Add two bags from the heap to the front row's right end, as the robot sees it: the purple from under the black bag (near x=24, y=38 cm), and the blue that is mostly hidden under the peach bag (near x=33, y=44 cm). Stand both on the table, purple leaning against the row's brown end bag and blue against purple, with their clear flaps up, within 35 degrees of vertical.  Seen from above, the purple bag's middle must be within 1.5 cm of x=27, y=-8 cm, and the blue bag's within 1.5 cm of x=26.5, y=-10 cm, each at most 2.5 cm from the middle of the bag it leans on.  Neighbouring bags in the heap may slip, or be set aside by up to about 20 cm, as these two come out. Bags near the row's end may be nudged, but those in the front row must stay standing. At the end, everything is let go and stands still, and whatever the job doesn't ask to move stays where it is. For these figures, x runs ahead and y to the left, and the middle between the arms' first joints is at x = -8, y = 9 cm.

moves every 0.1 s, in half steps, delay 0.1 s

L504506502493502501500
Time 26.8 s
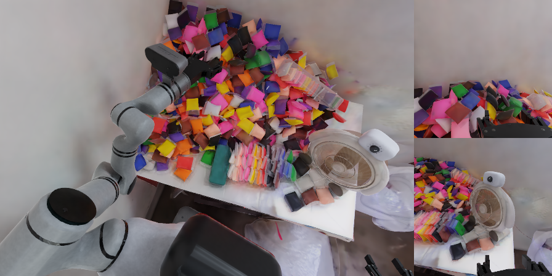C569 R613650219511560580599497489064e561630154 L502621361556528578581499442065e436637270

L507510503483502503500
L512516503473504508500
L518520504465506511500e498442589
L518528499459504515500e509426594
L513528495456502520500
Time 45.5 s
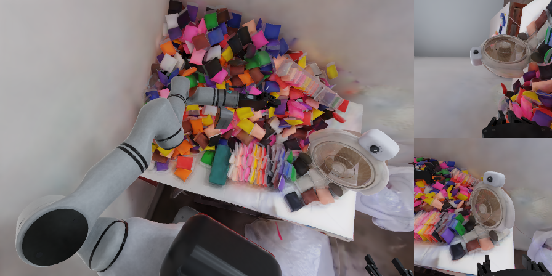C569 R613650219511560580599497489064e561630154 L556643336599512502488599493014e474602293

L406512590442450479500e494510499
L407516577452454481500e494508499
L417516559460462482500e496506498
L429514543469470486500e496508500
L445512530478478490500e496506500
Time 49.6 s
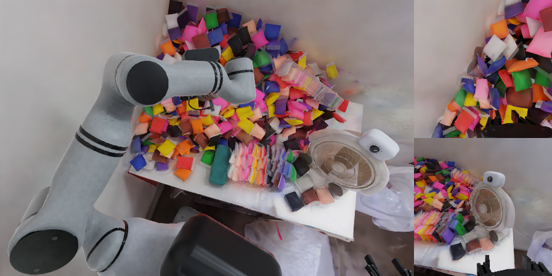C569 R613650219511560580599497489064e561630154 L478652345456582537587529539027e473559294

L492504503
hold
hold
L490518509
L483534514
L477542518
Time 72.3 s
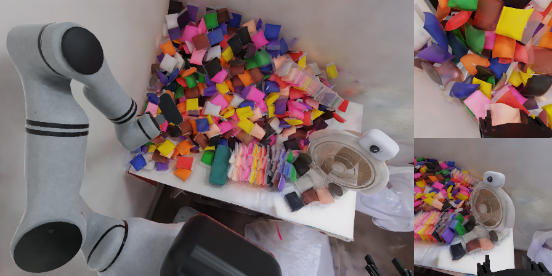C569 R613650219511560580599497489064e561630154 L445674331481587547546549426058e450551299

L502486495
L505474489
L506466485
L541480516514512502500
L575500548528526501500
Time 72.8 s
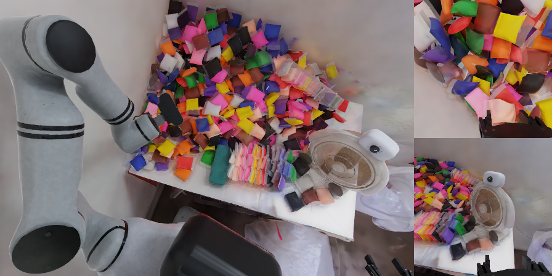C569 R613650219511560580599497489064e561630154 L447669329482586548546551427058e451549298

L572510545525538502500
L541508531522536505500
L519502521518532504500
L511502514514532504500
L500498511512530503500
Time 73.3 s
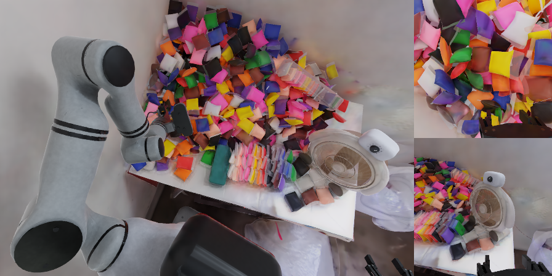C569 R613650219511560580599497489064e561630154 L459669338497573568524566429058e458560301

L498498510510528502500
L493498506508524501500
L493496506508520501500
L493498501505514502500
L495500502504508502500
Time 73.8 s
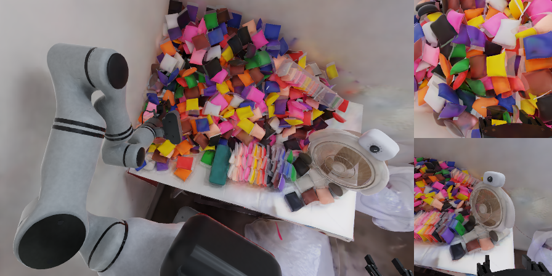C569 R613650219511560580599497489064e561630154 L459668341511568573507573432058e452566304

hold
hold
hold
hold
L512522503500502500474
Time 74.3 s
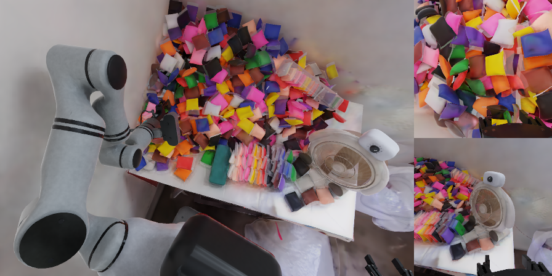C569 R613650219511560580599497489064e561630154 L458668341513567573506573432058e451567305

L524544504500502500474
L519536497498500499482
L510534502
L505534513
L506530507
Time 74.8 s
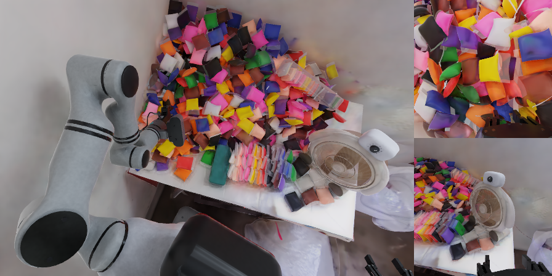C569 R613650219511560580599497489064e561630154 L462675343513566574505574433032e454573305

L501524503
L500522504
L500516504
L500508504
L500506509
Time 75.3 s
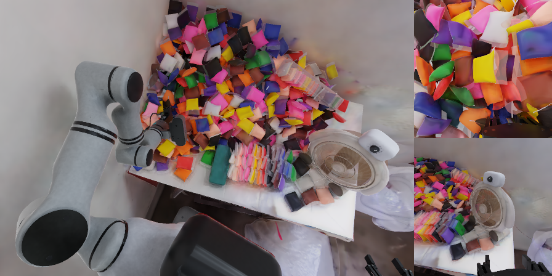C569 R613650219511560580599497489064e561630154 L462680345513567573505573432032e455577305

L501506513
L500504515
L501504512
L502504510
L501506513
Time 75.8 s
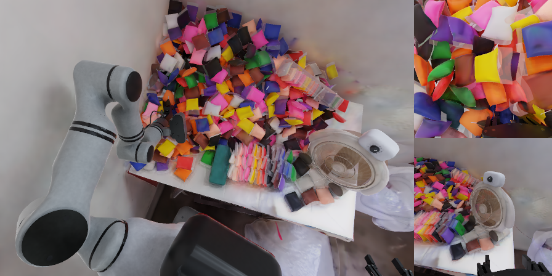C569 R613650219511560580599497489064e561630154 L462681347513567573505573432031e455577305

L502504510
L502502505
hold
hold
hold
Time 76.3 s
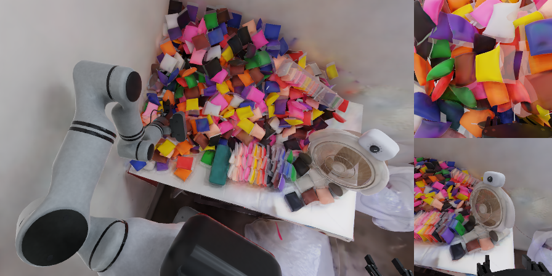C569 R613650219511560580599497489064e561630154 L462682349513567573505573432030e454577305

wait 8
L503498503500500500469
L502496505500500500469
L501494507500500500480
L502492510500500500487
L500494509503500499487
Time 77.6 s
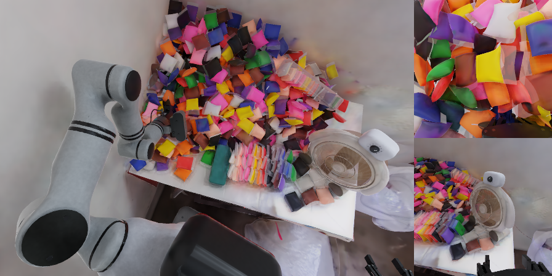C569 R613650219511560580599497489064e561630154 L462682349513568572505572431014e454576305

L501494507503500499487
L501496507
L500496504
L499490497
L498484490
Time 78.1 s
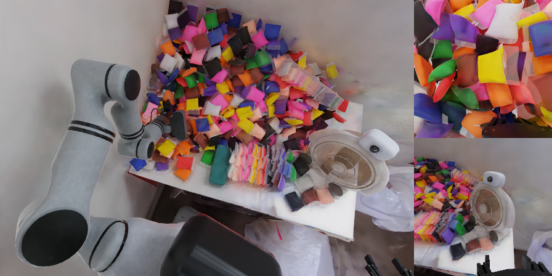C569 R613650219511560580599497489064e561630154 L462681350513567573505573432012e454576305

L495482481
L492484474500500500490
L488482473499498502491
L488480473499498502491
L487478475
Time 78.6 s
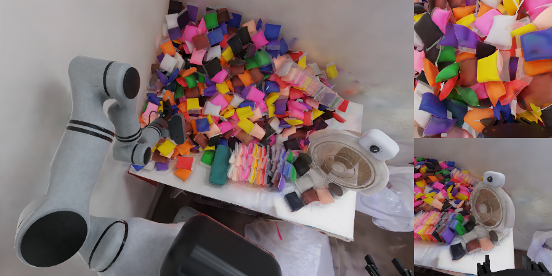C569 R613650219511560580599497489064e561630154 L462677344514567573505573432010e455573305

L488478477
L485472489499494506491
L484466502498488510491
L483460510498484510491
L484460511498482505491
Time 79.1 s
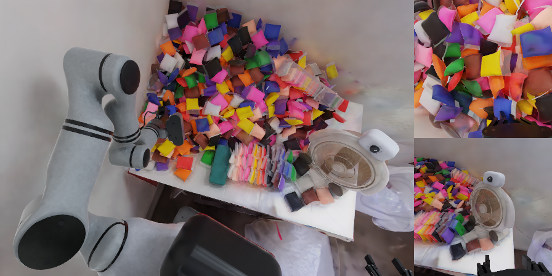C569 R613650219511560580599497489064e561630154 L459670341507569572505572431009e457567303

L489460510498482504491
L497460507499484502491
L511468496496488500491
L511468494497488501491
L511480496498492499491
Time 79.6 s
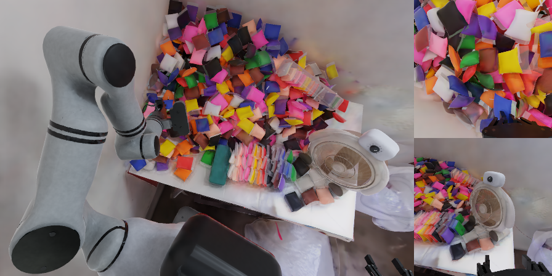C569 R613650219511560580599497489064e561630154 L457662342494570571512571431009e461554298

L507492499
hold
hold
hold
L526490492505500498491
L551482483511500494491
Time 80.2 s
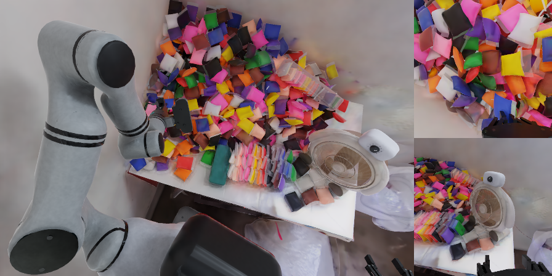C569 R613650219511560580599497489064e561630154 L459659342493570571515571431009e464551295

L589474472515502491491
L605468465517502490491
L620468461517504490491
L614472459515504491491
L615476457510504493491
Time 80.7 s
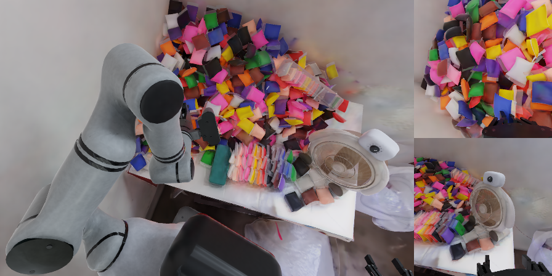C569 R613650219511560580599497489064e561630154 L483652334499560580522578441009e481552284

L615480457505504493491
L615488452496506494491
L612496449491506496491
L611508446481508498491
L609518441472512503491
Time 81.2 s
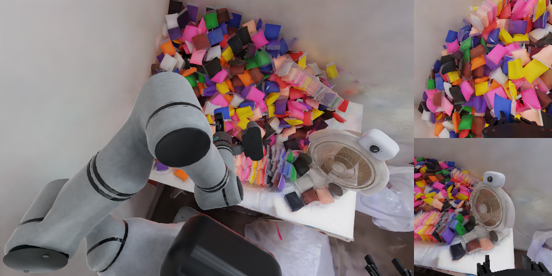C569 R613650219511560580599497489064e561630154 L512649323505562578522576439009e490551272

L600524441472518509491
L597524440475524513491
L584530439479530519491
L577530440481534522491
L563532441486538527491
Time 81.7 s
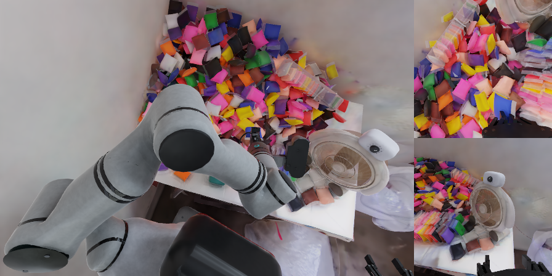C569 R613650219511560580599497489064e561630154 L538653308512578562496562422009e492554271

L556532442490542528491
L549530443493546530491
L548528447495548531491
L544528445496550529491
L542528444497552527491
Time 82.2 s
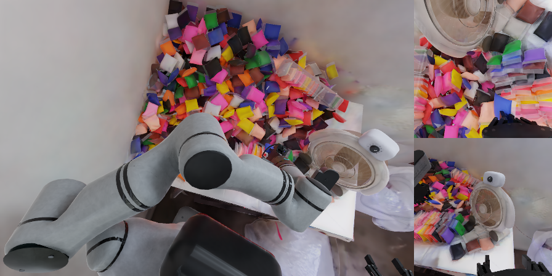C569 R613650219511560580599497489064e561630154 L553659295514585551448550431009e498563267

L540526443497558527491
L539524445496560524491
L536520448496562520491
L533520451496564518491
L526518455495564515491
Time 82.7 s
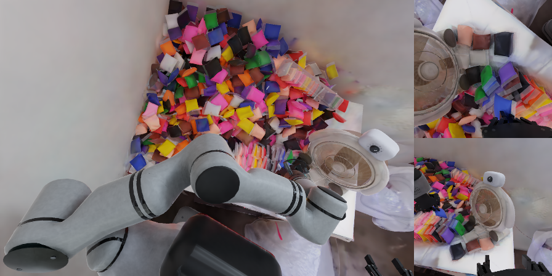C569 R613650219511560580599497489064e561630154 L564664282520590539410533471009e501570263

L526518457495564515491
L521526461495560515491
L521536463494554513491
L513554466493542510491
L509562474494530508491
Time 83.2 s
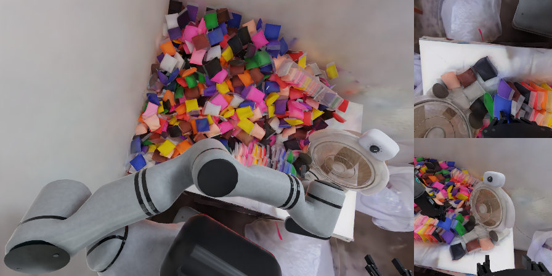C569 R613650219511560580599497489064e561630154 L571670272526594524405520524009e501576264

L502558481495518507491
L498550486497506503491
L497528492
L495512496
hold
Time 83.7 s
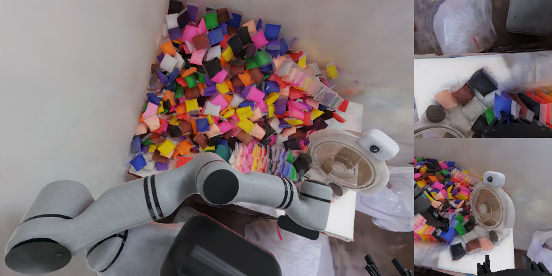C569 R613650219511560580599497489064e561630154 L572680269525595518408518534009e502585262

hold
hold
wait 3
L498514504502502501491
L498526505
L494532504502504501491
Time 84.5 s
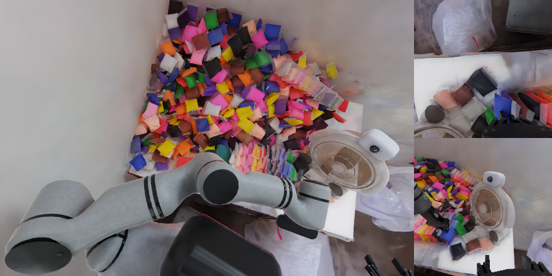C569 R613650219511560580599497489064e561630154 L572682270525595519408518534009e501585262

L496530500
L498526499
L500522496
L500516496
L501514494
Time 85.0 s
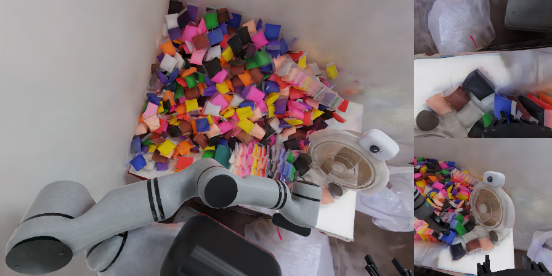C569 R613650219511560580599497489064e561630154 L571687271525595520408517536009e501590261

L500508496
L499506493
L498502495
L498502495
hold
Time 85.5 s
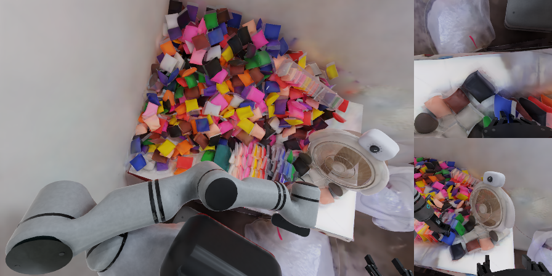C569 R613650219511560580599497489064e561630154 L571689270525595519408517536009e501591260

hold
hold
L503500499500500500514
hold
L498498495
L496496494499500502492
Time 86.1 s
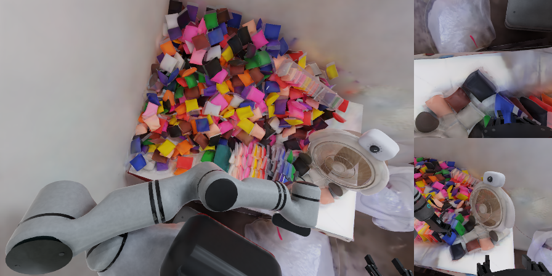C569 R613650219511560580599497489064e561630154 L572688270526595519408517536020e501591260

L495482498502500501490
L495470496500500500493
L491444496
L487422494
L496444500
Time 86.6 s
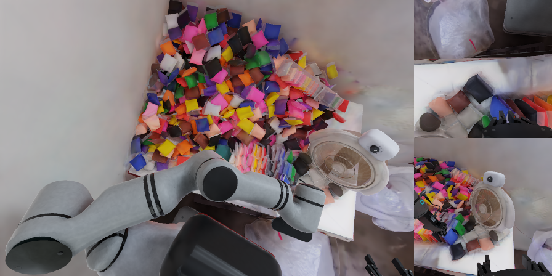C569 R613650219511560580599497489064e561630154 L568682267524595518408516535012e501584264

L506474507e499474502
L503494503e502488496
L503496499
L504496502
L504498502
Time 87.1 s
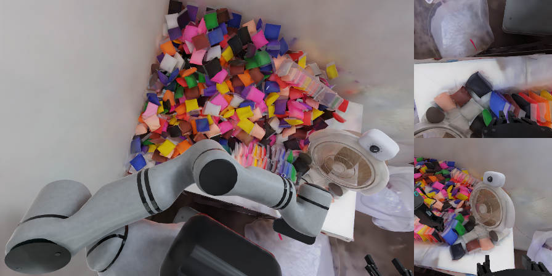C569 R613650219511560580599497489064e561630154 L568677267525595519408517536012e501578265

hold
hold
hold
R494506508499494497460 L497500501
R488512517497488497460 L493498501
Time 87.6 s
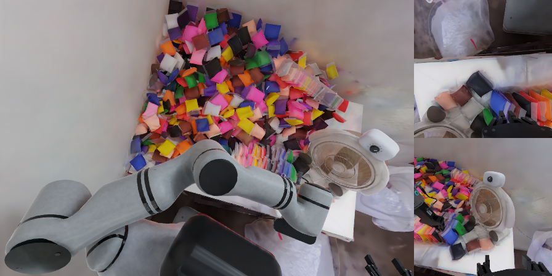C569 R613650219510560579599497490058e562630154 L568676268525595519408517536012e500578266

R485516524495486496460 L492496503
R488516523495486496467 L494494508
R488516523495486496478 L494496508
R492510514499492497493 L497498507
R492508514497490497500 L495498507
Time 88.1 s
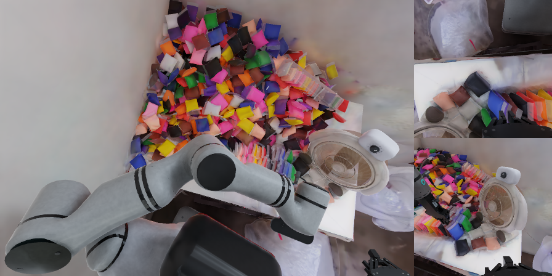C569 R610654224504562578600493501000e564631156 L566676268525595519408517536012e500576267

R489512519497488497500 L493496506
R488514523495486496500 L492496508
R486516522495486496500 L494496508
R486516522496486494500 L494496508
R494508515497490497500 L497496507
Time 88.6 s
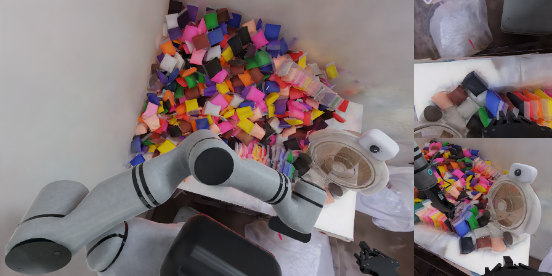C569 R607657228497565576599490512000e565631159 L565675269525595519408517536012e499575269

R493508516499490497500 L495496507
R489512519497488497500 L493498506
R486516522495488496500 L492496508
R488516523495486496500 L494496508
R488516523496486494500 L494496508
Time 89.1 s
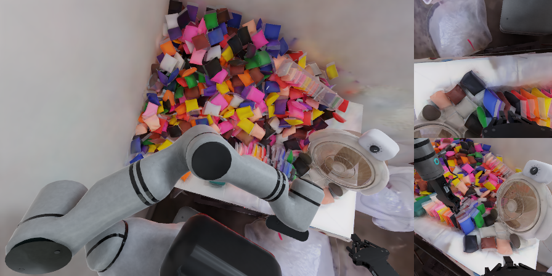C569 R604661233492567573597487523000e567632161 L563675270525595519408517536012e498573271

R494510515497492497500 L495498507
R491508516499490497500 L495498507
R489512519497488497500 L495496507
R488516523495486496500 L494496508
R489516524496486494500 L494496508
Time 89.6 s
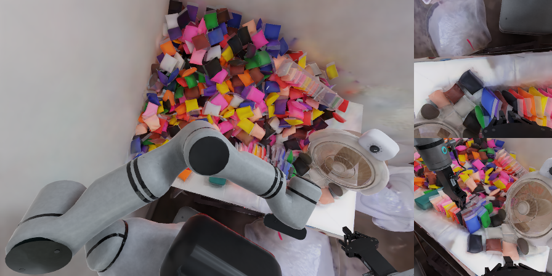C569 R601664237486570570593485533000e569632164 L562674270525595519408517536012e497572272

R490514522498486495500 L492496508
R493510516499492497500 L495498507
R491510516497492497500 L498498505
R487514519495488496500 Le501492498
R488516523495486496500
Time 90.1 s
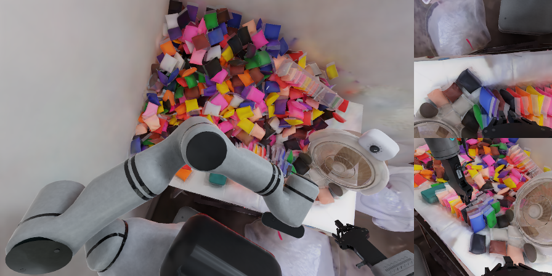C569 R598668241482573566589483543000e571632167 L560674271525595519408517536012e496571273

R489516524497486497500
R488516521498486495500
R491510516497490497500
R490512517497492497500
R489514519497490497500
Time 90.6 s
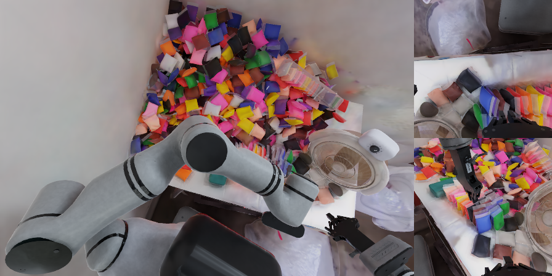C569 R595671246478575562583481553000e574632171 L561673272525595519408517536012e496570273

R488516523497486497500
R488516523497486497500
R488516523496488494500
R490514517498490495500
R489514519497490497500
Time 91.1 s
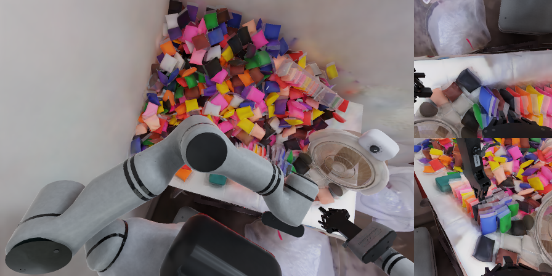C569 R592676251474578557576480562000e576633176 L560673272525595519408517536012e496570273

R489516519497490497500
R488516523497488497500
R486518522497488497500
R486516522497486497500
R487516520497488497500
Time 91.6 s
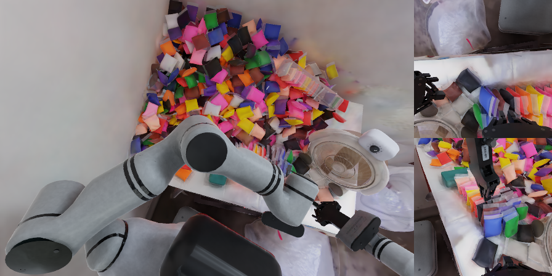C569 R589680255471580552569480570000e577633180 L560673272525595519408517536012e496570273

R488516521497490497500
R487518520497488497500
R487518520497488497500
R487518520498490495500
R487520520498490495500
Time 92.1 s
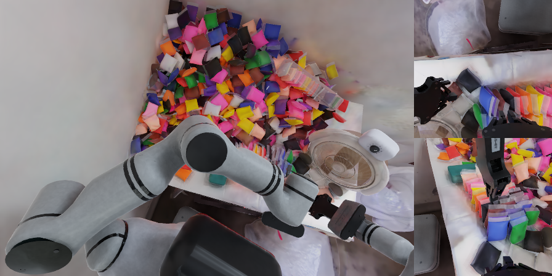C569 R586684260469583546561480577000e578632185 L560673272525595519408517536012e496570273

R485518520497488497500
R488514517496490498500
R491514516499494497500
R492516514499496497500
R489516510498496499500
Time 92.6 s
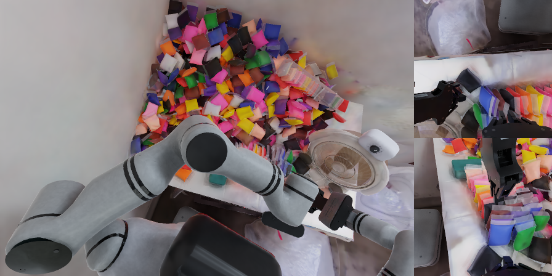C569 R584689264468585542554480582000e579632190 L560673272525595519408517536012e496570273

R491514509498494499500
R491512509
R493510510501496498500
R492510508
R493510506
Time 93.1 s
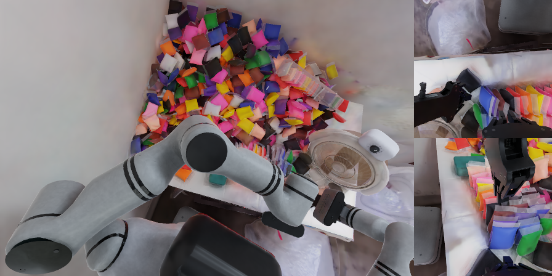C569 R582692266467586540551480584000e578633192 L560673272525595519408517536012e496570273

R493510506498498499500
R495508507
R495506507500496500500
R496508505
R495508507
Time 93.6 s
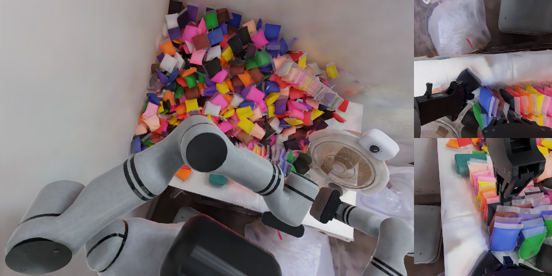C569 R581694267467586539549480585000e578633193 L560673272525595519408517536012e496570273

R494506508500498500500
R495506507
R495506507499496497500
R496508505
R495508507
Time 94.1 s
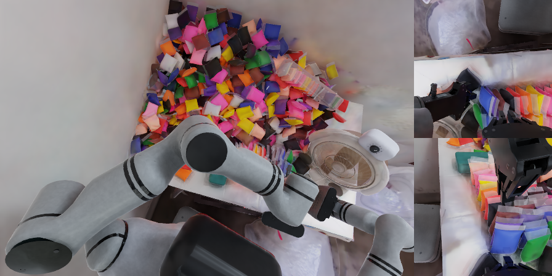C569 R580696268467586538548481586000e577633194 L560673272525595519408517536012e496570273

R496508505
R496502505
R497500501
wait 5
R499504502
R497506503
R496508505
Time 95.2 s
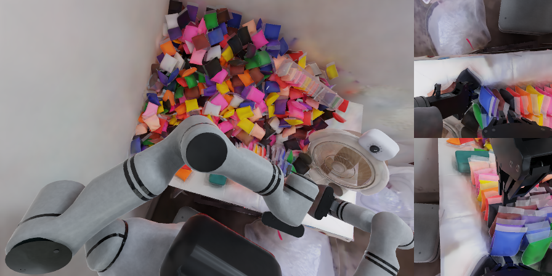C569 R579697268467587538547481586000e577633195 L560673272525595519408517536012e496570273

R498508505
R498506505
R498506505
R496506505
R497504503
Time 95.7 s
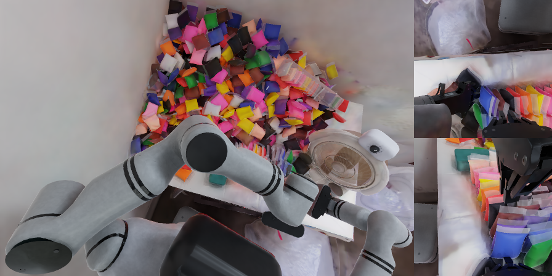C569 R578699269467587538547481586000e576634195 L560673272525595519408517536012e496570273

R495502502
R491500500
R488500501
R489502500
R491502500
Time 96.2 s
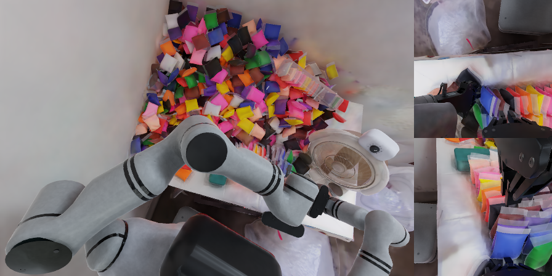C569 R577699270468587538547480586000e575634195 L560673272525595519408517536012e496570273

R494500499
R496500500
R496500500
R496500500
R496500500
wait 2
R501500498
R503500497
R508498497
R513494495
R516488494
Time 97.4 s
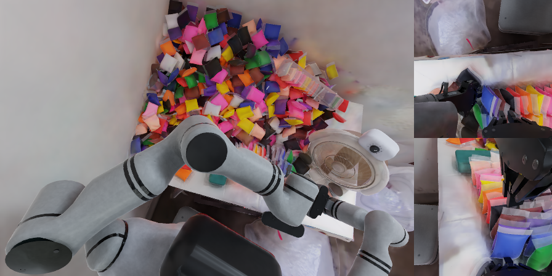C569 R576699269466586538547481586000e575634195 L560673272525595519408517536012e496570273

R519484495
R515488500
R513494501
R510498502
R510498502
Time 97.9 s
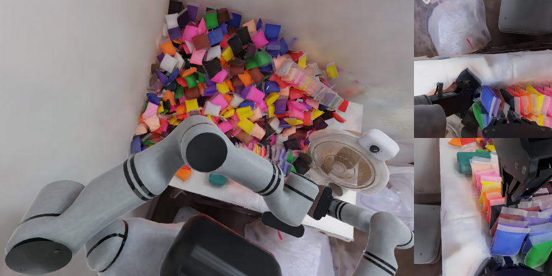C569 R578697268466586537547481586000e576633195 L560673272525595519408517536012e496570273

R510498502
R511498500
R508498501
R506500501
hold
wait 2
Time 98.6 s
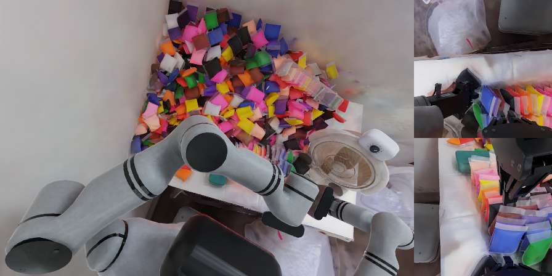C569 R579697268467586538547481586000e577633195 L560673272525595519408517536012e496570274

hold
R499502502 L501504498495506496522
R497502503 L502508496491510491522
R495504502 L503514499483514484515
R494504504 L505518498477518479500
R494504504 L506524501477520479500
